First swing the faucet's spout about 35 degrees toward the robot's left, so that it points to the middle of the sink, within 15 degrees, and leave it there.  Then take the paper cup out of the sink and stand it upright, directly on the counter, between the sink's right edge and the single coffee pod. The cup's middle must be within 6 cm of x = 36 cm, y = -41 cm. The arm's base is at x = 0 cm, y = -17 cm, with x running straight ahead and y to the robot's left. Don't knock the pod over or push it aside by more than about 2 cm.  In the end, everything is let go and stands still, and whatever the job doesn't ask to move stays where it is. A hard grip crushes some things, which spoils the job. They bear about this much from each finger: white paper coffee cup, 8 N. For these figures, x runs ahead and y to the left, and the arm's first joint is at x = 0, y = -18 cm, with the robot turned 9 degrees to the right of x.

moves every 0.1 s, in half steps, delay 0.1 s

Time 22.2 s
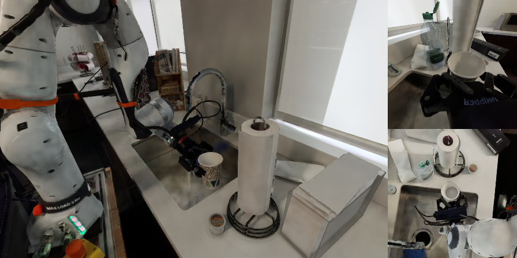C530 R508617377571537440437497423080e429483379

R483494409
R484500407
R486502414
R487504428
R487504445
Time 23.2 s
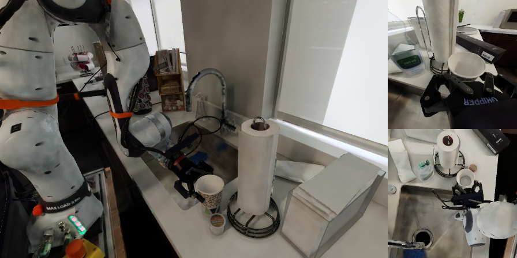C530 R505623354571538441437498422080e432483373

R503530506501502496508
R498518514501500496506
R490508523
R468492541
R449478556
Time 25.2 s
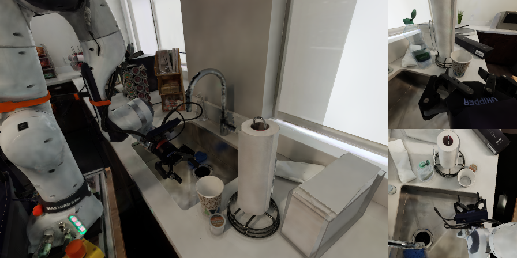C530 R489613368571538441436499423088e417476372

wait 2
R501504501
R501504501
R501504501
R501504501
R501504501
R501504501
R501504501
R501504501
R501504501
R501504501
R501504501
R501504501
R501504501
R503502503
R503502503
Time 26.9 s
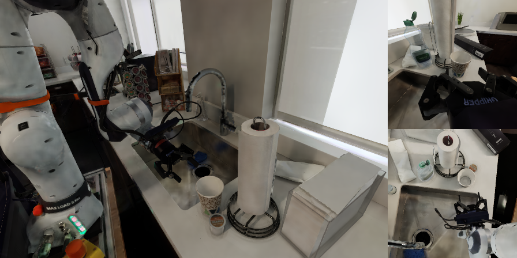C530 R489613367571538441437499423088e417476371

hold
hold
hold
hold
hold
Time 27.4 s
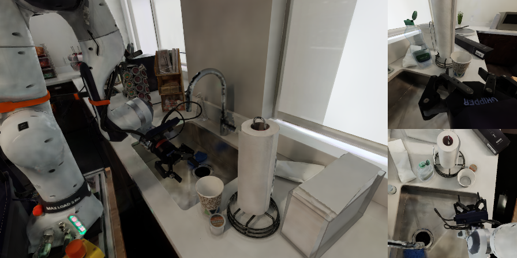C530 R489613368571538441437499423088e417476371

hold
hold
hold
hold
hold
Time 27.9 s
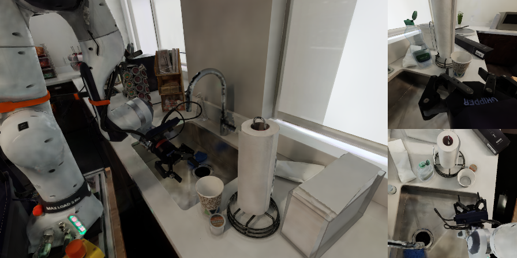C530 R489613368571538441437499423088e417476371

hold
hold
hold
hold
hold
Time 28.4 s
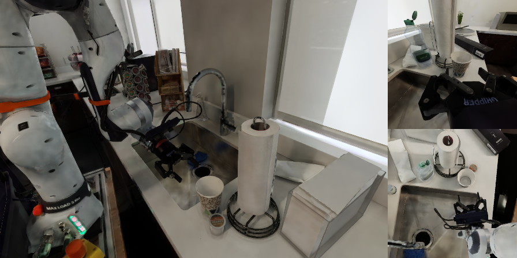C530 R489613368571538441437499423088e417476371

done
